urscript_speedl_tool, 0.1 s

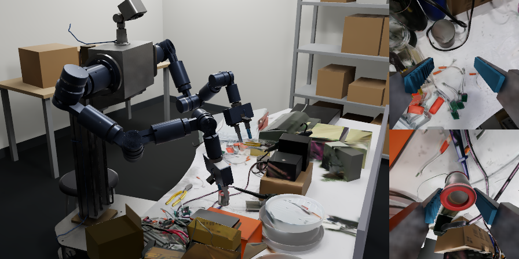R 114 807 1475, 22 97 9, -37 0 93, 44. L 245 747 1928, 27 92 -28, -72 0 -69, 63. Camera 884, 0 34 94, 100 0 0

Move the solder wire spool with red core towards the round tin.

speedl(in_tool([0.038, 0.217, -0.065, 0.02, -0.02, 0.04]), a=5) # right
rq_move(255) # right
speedl(in_tool([0.000, 0.000, 0.000, 0.00, 0.00, 0.00]), a=5) # left
rq_move(81) # left
